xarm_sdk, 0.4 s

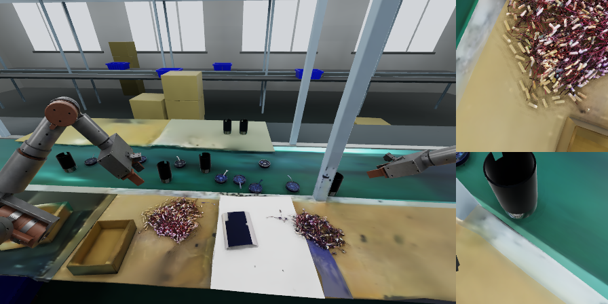R 723 -581 174, 56 39 -73, 53 -85 -5, 72. L 669 318 202, 15 -39 -91, -93 -36 0, 72. Base. Camera 146 0 618, 85 0 -52, 0 -100 0
right.set_servo_cartesian([723.2, -580.9, 174.2, -176.2, -43.3, 29.5])
right.set_gripper_position(849)
left.set_servo_cartesian([669.2, 317.8, 201.8, -179.9, -24.7, -68.9])
left.set_gripper_position(850)
base.move(0.0, 0.0, 0.0)

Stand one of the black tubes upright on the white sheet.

right.set_servo_cartesian([765.9, -559.0, 133.7, -172.8, -38.9, 33.7])
right.set_gripper_position(848)
left.set_servo_cartesian([669.3, 317.9, 202.0, -179.8, -24.7, -68.9])
base.move(-0.1, 0.0, 0.0)
